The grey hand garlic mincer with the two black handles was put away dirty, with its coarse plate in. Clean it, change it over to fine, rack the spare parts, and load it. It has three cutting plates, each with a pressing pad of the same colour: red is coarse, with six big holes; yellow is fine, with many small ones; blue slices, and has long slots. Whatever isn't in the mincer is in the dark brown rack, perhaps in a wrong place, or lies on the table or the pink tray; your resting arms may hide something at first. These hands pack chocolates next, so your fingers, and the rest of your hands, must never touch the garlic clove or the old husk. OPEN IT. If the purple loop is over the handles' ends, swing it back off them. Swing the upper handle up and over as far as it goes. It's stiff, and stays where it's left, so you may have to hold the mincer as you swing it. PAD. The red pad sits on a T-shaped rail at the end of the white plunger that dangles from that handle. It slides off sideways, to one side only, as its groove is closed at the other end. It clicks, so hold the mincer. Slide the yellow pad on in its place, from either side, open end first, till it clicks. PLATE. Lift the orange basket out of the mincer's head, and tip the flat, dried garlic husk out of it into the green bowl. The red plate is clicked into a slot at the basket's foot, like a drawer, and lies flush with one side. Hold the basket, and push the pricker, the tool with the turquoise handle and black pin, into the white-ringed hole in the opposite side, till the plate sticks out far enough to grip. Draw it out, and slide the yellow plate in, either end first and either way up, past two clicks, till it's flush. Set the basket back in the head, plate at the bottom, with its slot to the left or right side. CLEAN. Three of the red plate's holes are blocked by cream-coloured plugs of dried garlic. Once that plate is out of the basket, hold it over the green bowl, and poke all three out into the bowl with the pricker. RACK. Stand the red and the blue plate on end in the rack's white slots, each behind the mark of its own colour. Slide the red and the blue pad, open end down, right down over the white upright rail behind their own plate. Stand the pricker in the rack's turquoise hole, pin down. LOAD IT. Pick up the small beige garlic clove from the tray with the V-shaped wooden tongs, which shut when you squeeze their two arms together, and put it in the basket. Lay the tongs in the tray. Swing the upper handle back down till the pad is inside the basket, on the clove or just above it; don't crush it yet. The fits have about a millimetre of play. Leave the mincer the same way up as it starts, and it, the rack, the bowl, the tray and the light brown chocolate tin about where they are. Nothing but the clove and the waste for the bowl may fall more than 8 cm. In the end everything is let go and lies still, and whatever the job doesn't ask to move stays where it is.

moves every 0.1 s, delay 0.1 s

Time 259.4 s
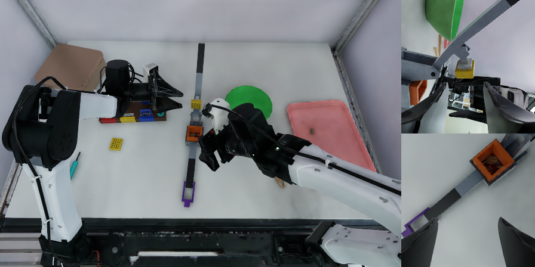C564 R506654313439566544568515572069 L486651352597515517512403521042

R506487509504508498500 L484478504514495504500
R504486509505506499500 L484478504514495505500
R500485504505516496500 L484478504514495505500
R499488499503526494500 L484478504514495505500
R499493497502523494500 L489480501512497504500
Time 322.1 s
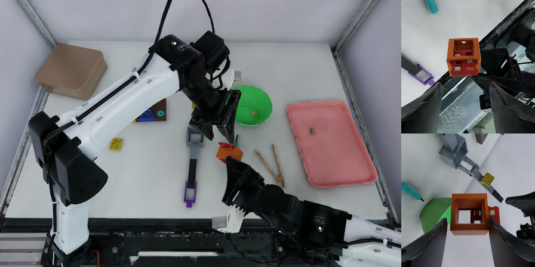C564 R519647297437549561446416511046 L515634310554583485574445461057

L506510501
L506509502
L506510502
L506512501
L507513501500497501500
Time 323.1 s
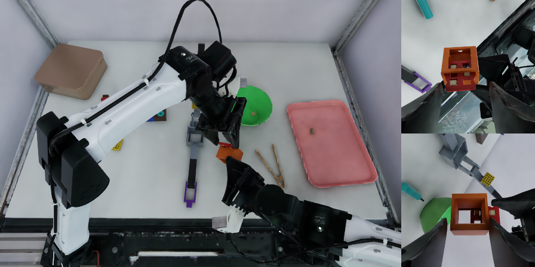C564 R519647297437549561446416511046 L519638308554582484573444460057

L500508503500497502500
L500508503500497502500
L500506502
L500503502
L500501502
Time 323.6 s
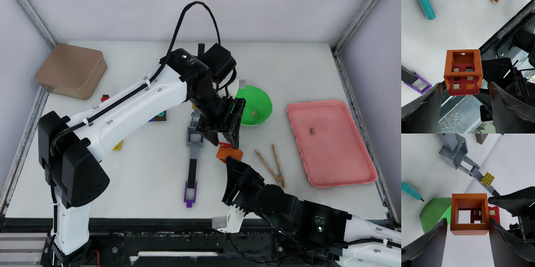C564 R519647297437549561446416511046 L519640309554583485574445462057

hold
hold
hold
L500500499500501500464
L500500499500501500464
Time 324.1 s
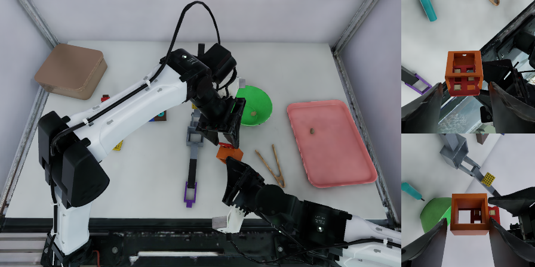C564 R519647297437549561446417512046 L519640309554583486575446462052

L500500499500501500474
L500500499499501499487
L500500499499501500487
L500500499499500500487
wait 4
L497495500
L493490502
L490486503
L488482504
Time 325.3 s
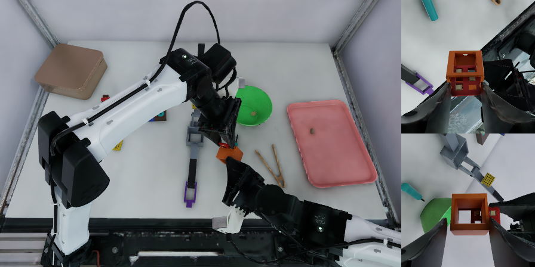C564 R519647297437549560446416512046 L518640309553584486575446462035

L487480503
R502503500 L486479503
R502505500 L488483502
R502505500 L491487502
R502504499 L494492502
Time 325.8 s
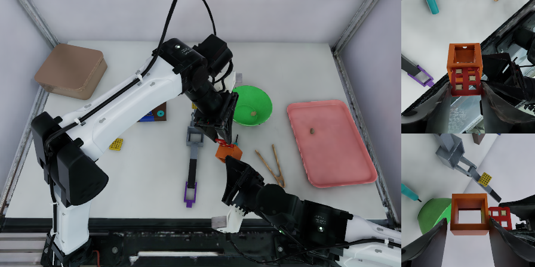C564 R518645297436548560447416511046 L516635310552584486576447462035

R502504500 L495492502
R502503500 L495492503
R501502500 L496492503
R501502500 L496493503
R501502500 L498495503
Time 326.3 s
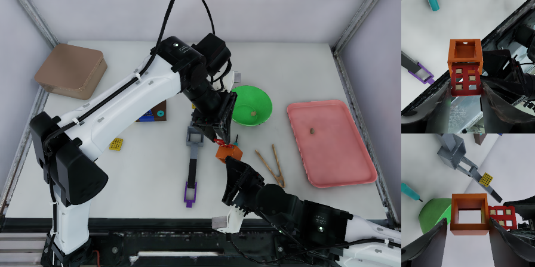C564 R518646297437548560447416511046 L515635310552584485576446462035

R501502500 L499496502
R501502499 L500497501
R501502500 L501497500
R501502501
R501502500
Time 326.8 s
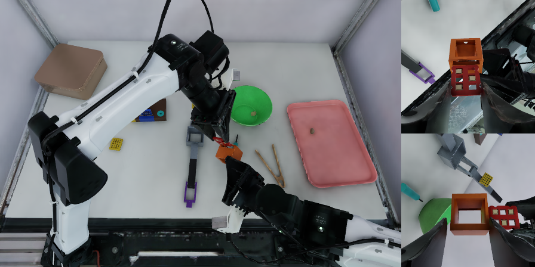C564 R518646297437549560447416511046 L514634310553584485575446462035

R501502500
hold
R501502500
hold
hold
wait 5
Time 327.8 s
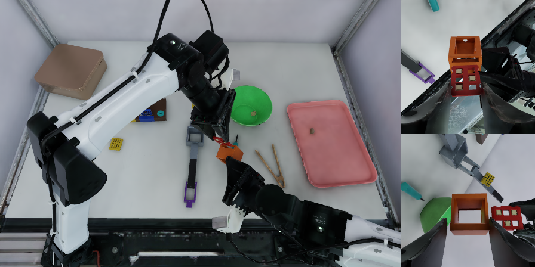C564 R519647297437549561446417512046 L514633310553583485575446462035

hold
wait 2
R500499501488501507490 L494494502501499500490
R500498502476502514490 L488487504
R498499500464503521490 L481484505504498499490
R492494496457501527490 L476484506506497499490
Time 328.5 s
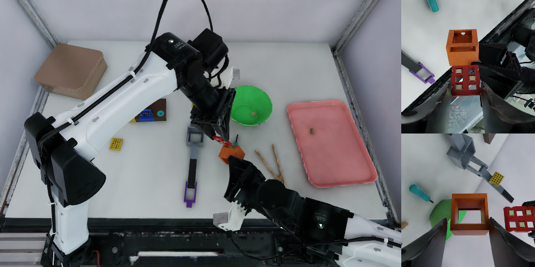C564 R521649298438553558451416524046 L514632311554583487575445462035

R485492490462498525490 L469484506509496500490
R484496487469495520490 L466488507511496500490
R483496484480493513490 L457489513516494501490
R485493486488492510490 L449488519520493501490
R487489491493494507490 L447487522522492501490
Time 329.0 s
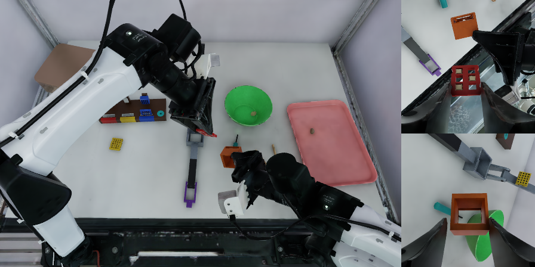C564 R521651298429557541471423557046 L499622311558581501575447461035

R490488495496495506490 L450485524523492500490
R491487496497496505490 L468494519517495502490
R492487497498496505490 L484504516510498503490
R492492498487498510490 L496513514505500505490
R494500499476500515490 L498518512501500505490
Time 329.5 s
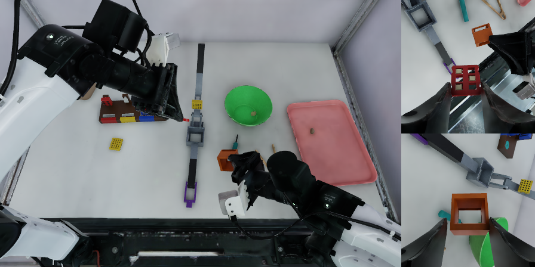C564 R519649297424555536474425560046 L487613315561576522576452456035

R496509498470501517490 L499518510500500505490
R494513494468500518490 L499518509500500505490
R491505491479498515490 L499517508499500505490
R490499492488497512490 L500514506499500504490
R491496493495496508490 L500508504
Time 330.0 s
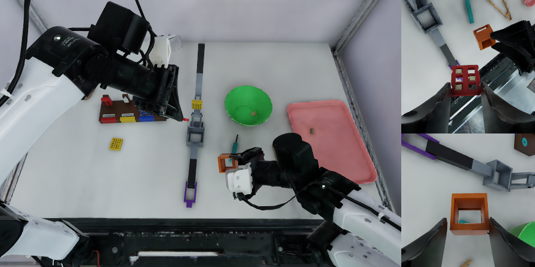C564 R520653298419553524488445582046 L487616317558578522577455455035

R494498495498497505490 L500502501
R496501496498498503490
R498502498 L500498499
R499505498497499503490 L500498499
R500507498494500503490 L500498499
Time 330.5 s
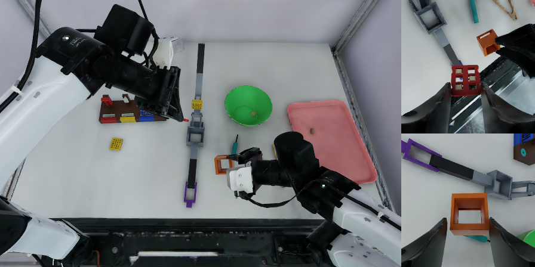C564 R517651297415549520489447584046 L487618318557580522578456456035

R501513498486501507490 L500498499
R501519497479501510490 L500498499
R500521496477500511490 L500498499
R498519494478499512490 L500498499
R496513492481498512490 L500498499
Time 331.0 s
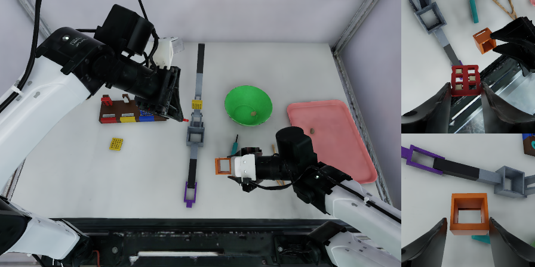C564 R518656299411544514496463593046 L487618318557580522578456456035

R496511492483498512490 L500498499
R497510493485498510490 L500498499
R498510493486498509490 L500498499
R498509494488498508490 L501498499
R499509493489498507490
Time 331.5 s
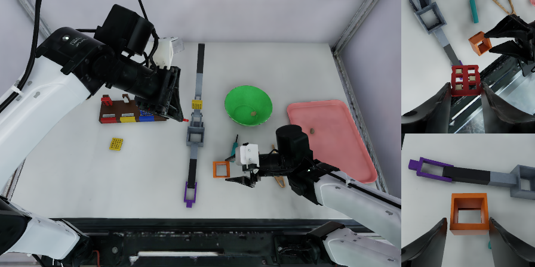C564 R517661298406534506500483599046 L487618318557580522578456456035

R499509493490499506490
R500508493491499506490
R500508493491499505490
R500509494491499505490
R500507494493499504490
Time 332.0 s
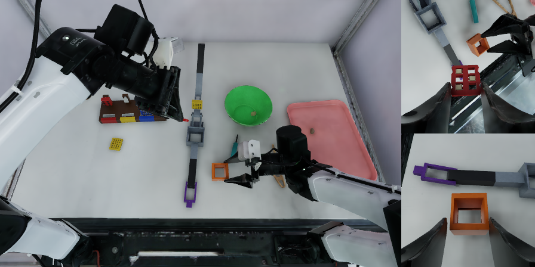C564 R517663298404529503501493600046 L487618318557580522578456456035

R501505493495499502490
R501503493497499501490
R501503494
R502504494
R502504494
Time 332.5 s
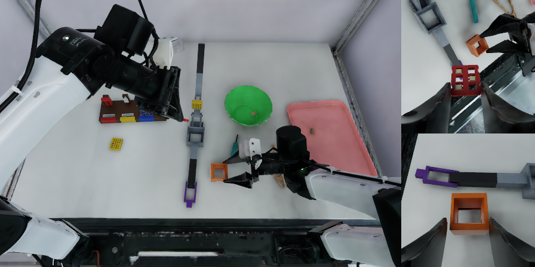C564 R516663298403526501500496600046 L487618318557580522578456456035

R502505494
R502504495
R501502497
R501501498
hold
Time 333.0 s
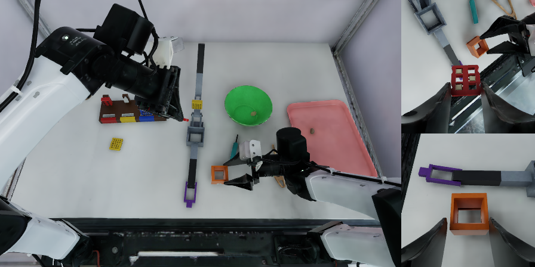C564 R517664297403526501500498600046 L487618318557579522578456455035

hold
hold
hold
hold
hold
hold
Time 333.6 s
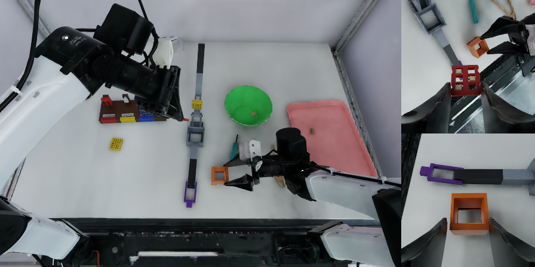C564 R517665296404526500500499600046 L487618318557579522578456455035

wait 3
R500504501
R500507501
R500508501
R500510502
R499510502
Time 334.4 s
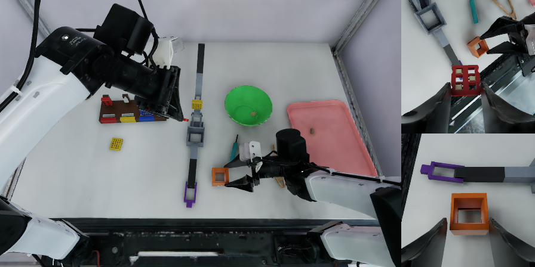C564 R517666296404527500500500600046 L487618318557579522578456456035

R499509503
R499506503
R499502504
R499502503
R499502503
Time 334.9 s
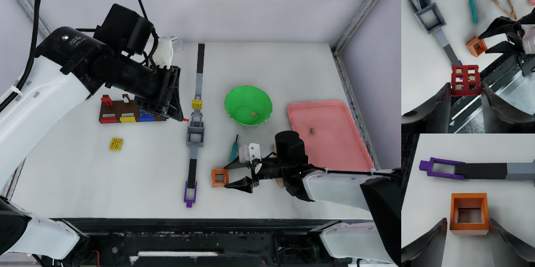C564 R517668296404526500500500600046 L487618318557579522578456456035

R499502503
R499502503
R499502503
R500502502
R500502502
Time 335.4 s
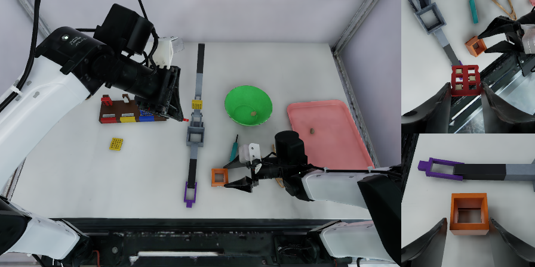C564 R517668296403526500499499600046 L487618318557579522578456455035

R500502501
R501501501
R501502501
R501502501
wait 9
R500501501499501499516
